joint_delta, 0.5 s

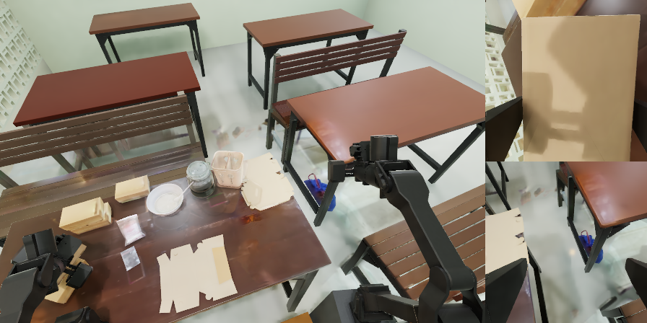R joints -1 70 74 -44 0 1, 354 -407 275, 76 -1 -65, -2 -100 -1, 86. L joints 15 39 33 -47 -20 47, 181 512 129, 46 49 -74, -26 -73 -63, 82. Camera -111 -55 854, 67 -2 -75, -6 -100 -3

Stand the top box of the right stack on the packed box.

L516433450478476465497
